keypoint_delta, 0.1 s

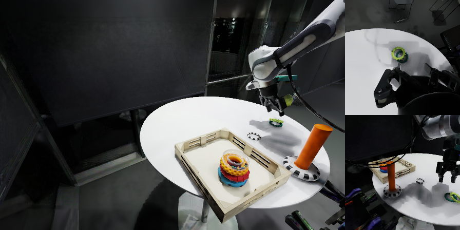R 534 359 644, 42 88 -20, 4 -24 -97, 82. Camera 445, -2 48 88, 100 4 0

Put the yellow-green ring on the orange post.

R511510526500501500515488496
